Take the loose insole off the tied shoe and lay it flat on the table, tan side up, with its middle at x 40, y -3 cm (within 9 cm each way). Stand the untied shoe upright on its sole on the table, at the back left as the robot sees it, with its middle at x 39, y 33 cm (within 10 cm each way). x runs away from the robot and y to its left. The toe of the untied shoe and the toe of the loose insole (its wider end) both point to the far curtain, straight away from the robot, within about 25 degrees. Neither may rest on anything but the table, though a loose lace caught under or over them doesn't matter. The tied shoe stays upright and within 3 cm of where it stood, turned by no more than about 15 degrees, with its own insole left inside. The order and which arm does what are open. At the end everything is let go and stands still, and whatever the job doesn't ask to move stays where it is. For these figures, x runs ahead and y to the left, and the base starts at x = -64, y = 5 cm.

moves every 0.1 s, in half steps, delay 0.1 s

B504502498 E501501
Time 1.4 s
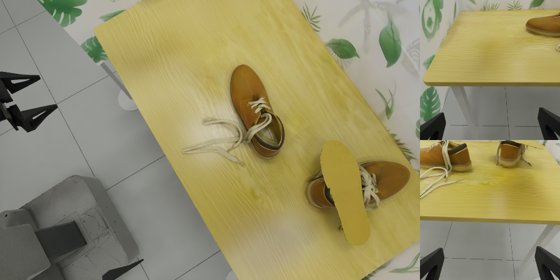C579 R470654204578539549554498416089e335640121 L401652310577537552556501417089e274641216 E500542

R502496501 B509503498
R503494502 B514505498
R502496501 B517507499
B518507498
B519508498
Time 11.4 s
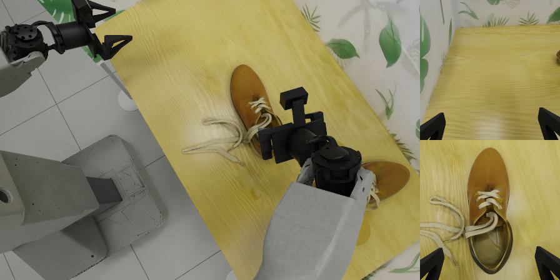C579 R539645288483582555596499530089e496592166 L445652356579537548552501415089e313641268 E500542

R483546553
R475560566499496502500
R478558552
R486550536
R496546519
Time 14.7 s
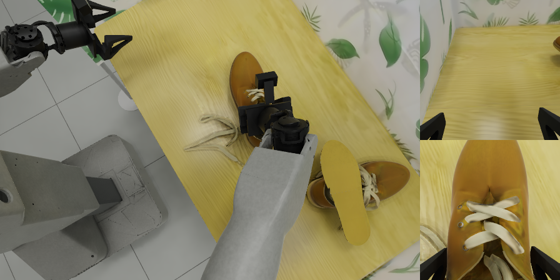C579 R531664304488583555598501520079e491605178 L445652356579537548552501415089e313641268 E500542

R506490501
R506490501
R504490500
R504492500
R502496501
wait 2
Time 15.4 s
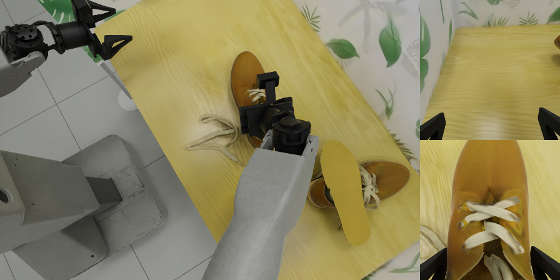C579 R532664304488582555598501519079e491606179 L445652356579537548552501415089e313641268 E500542

hold
R496498519500508500490
R492498537500514500490
R482498566500526500490
R457502595501530503490
R442504621502536504490
R431510631500542507490
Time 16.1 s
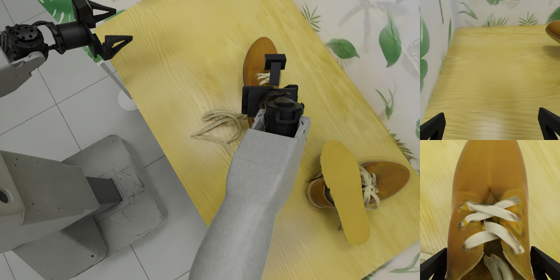C579 R533660318506582556600497493079e487611188 L445652356579537548552501414089e313641268 E500542

R435512638501548505490e469538619
R436512643500552504490e474520631
R449498649499556502490e461520649
R461490656498564499490e430532677
R447492668499568502490e401534702
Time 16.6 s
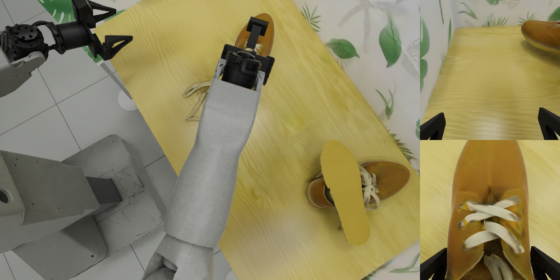C579 R526663339522582553593499463079e480619207 L445652356579537548552501414089e313641268 E500542

R427502678500572504490e378528721
R424514671498574503490e370516723
R425520662497578505490e366500723
R427536643496566507490e383486698
R429546628496556507490e398476677
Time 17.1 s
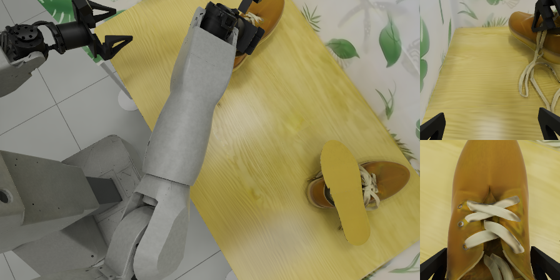C579 R523663361539581544575499434079e468622234 L445652356579537548552501414089e313641268 E500542

R434554600494540506490e421476637
R444552574495526504490e444478599
R461540547497514501490e469482561
R480524523
R495508509
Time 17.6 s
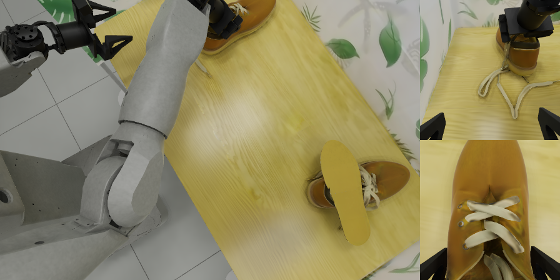C579 R513672375544583536563500422079e458619252 L445652356579537548552501414089e313641268 E500542

R510504494
R508502495
R506504494
R506504494
R506504494
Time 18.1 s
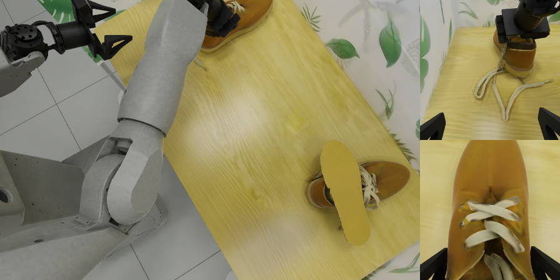C579 R513672376543582537563501422079e458619252 L445652356579537548552501414089e313641268 E500542

R505504496
R502502497
hold
hold
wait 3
R500502500500498500514
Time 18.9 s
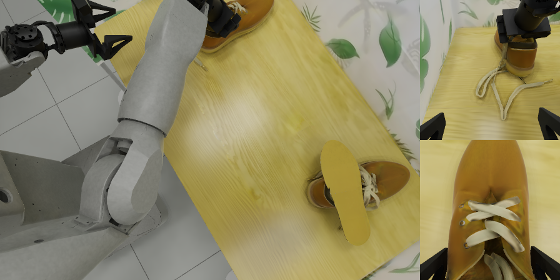C579 R513672375544582536563500422079e458619252 L445652356579537548552501414089e313641268 E500542

R500502500500500500512
R500500500500500500511
R497502501
R495482501503498499500e514498488
R497460501505500496500e520500482
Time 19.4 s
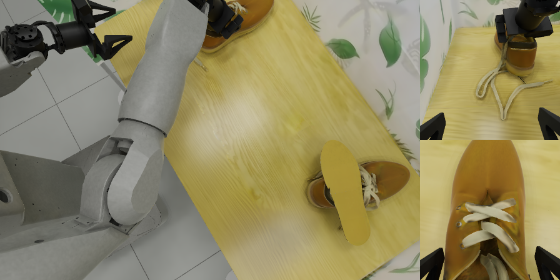C579 R514672375545582536563499422089e458619252 L445652356579537548552501414089e313641268 E500542

R503422502511500490500
R504400505515500486500
R511398486514496485500
R518410462510492487500
R547450417501484494500
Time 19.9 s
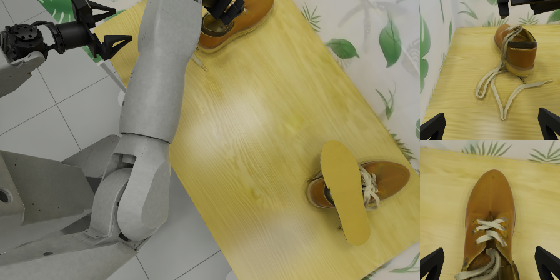C579 R515648374552572546566500425089e466620242 L445652356579537548552501415089e313641268 E500542

R568484382493476500500
R581510357489472503500e578494353
R587510342488470504500e589474339
R589504334488466504500e599450326
R594502323486462503500e606424314
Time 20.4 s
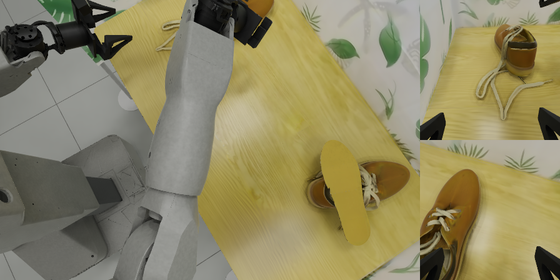C579 R527647354545574550576497435089e478618222 L445652356579537548552501415089e313641268 E500542

R603498308485460502500e611398303
R616492290484458504500e611374294
R625492272484454504500e605354288
R632494255481452505500e595340286
R638494238480450507500e582330288
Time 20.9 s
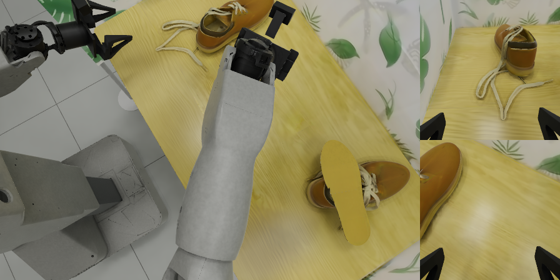C579 R538648333533577554588496452089e491608199 L445652356579537548552501415089e313641268 E500542

R645492226478448506500e568326296
R649490214478448506500e552330307
R655486206477448507500e538338323
R654486203477448507500e524354342
R655486201475450506500e513374366
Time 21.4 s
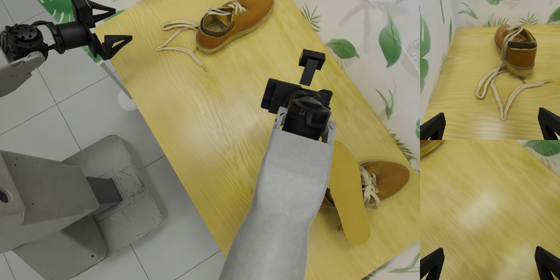C579 R552649305517582555597495477089e500589178 L445652356579537548552501415089e313641268 E500542

R648486213475452506500e504398391
R634488233478454506500e500420421
R624490253478456506500e499442446
R614492277481462505500e502462473
R593492328486472503500e504478493
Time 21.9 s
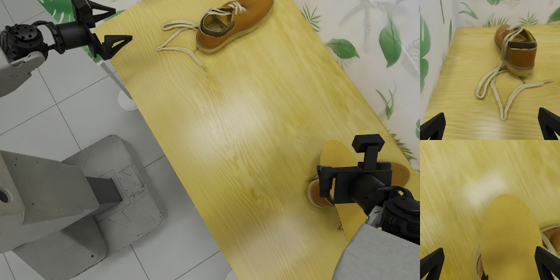C579 R576649259496588547599499510089e502574162 L445652356579537548552501415089e313641268 E500542

R571494381491482499500
R535498442497486501500
R518504474497488501500
R508502495499494502500
R500502507
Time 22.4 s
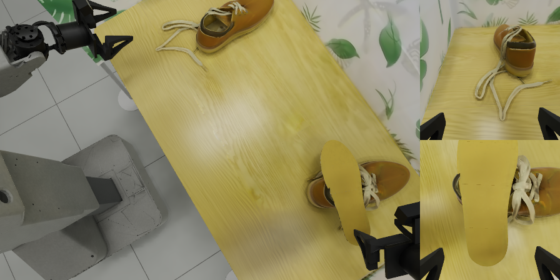C579 R590648232490591540597500523089e502571161 L445652356580537548551501414089e313641268 E500542

R497500510
R498502508
R497502505
R499500506
R497500505
R497502505
hold
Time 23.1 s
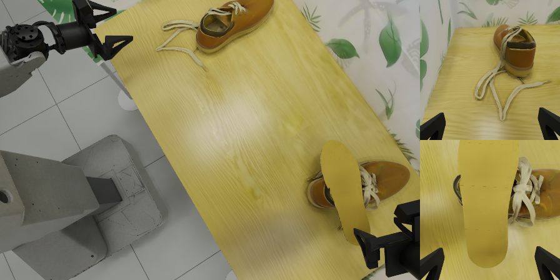C579 R590648233490591540597501523089e503571162 L445652356580537548551501414089e313641268 E500542

hold
R499522495498500499500
R498542487494500499500
R498562483492502498500
R493576480489502498500
R490576485493500500500
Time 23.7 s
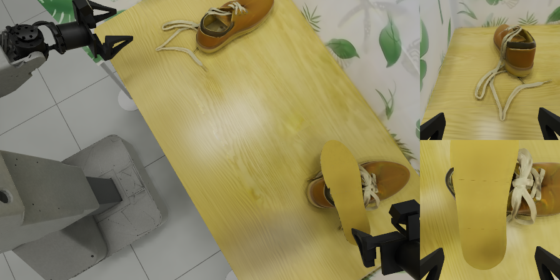C579 R591654232492592538597499522089e503572164 L445652356580537548551501414089e313641268 E500542

R493566491
R497552498
R497544498
R497528498
R497514498
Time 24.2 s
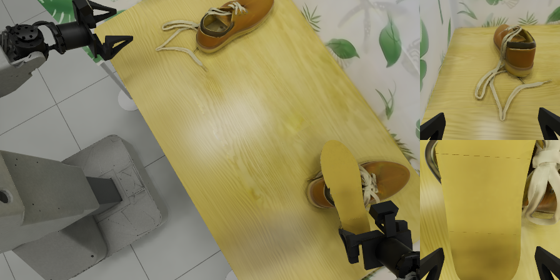C579 R590666230492593535597500523089e502578167 L445652356580537548551501414089e313641268 E500542

R498506499
Re496510500
hold
R496508495
R496508495
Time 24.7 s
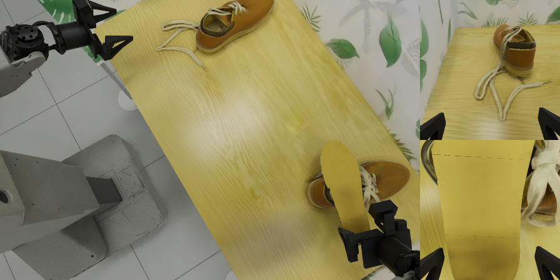C579 R590667230492593535597500523089e502579168 L445652356580537548551501414089e313641268 E500542

hold
hold
hold
hold
hold
